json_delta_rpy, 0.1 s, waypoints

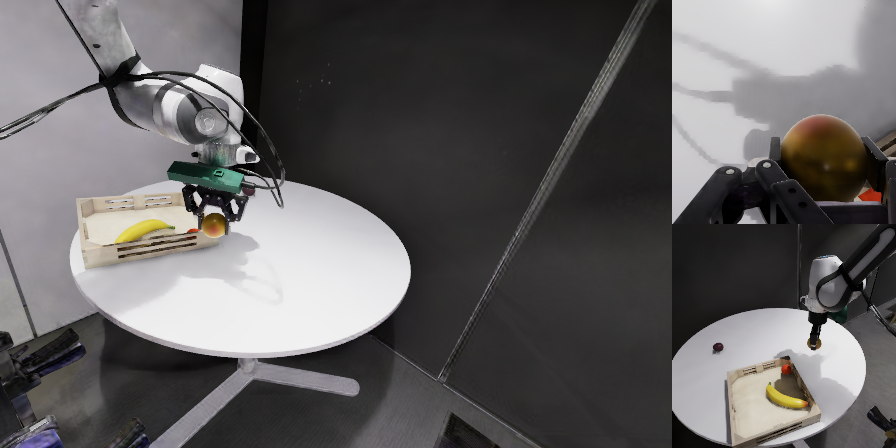R 587 112 123, 0 2 -100, -58 82 2, 59. Camera 196 -432 502, 78 44 -44, 56 -80 20

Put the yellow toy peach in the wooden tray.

{"arm": {"position": {"x": -11.4, "y": 50.6, "z": 6.9}, "rotation": {"roll": -1.5, "pitch": 0.2, "yaw": 1.7}, "grip": 0.22}}
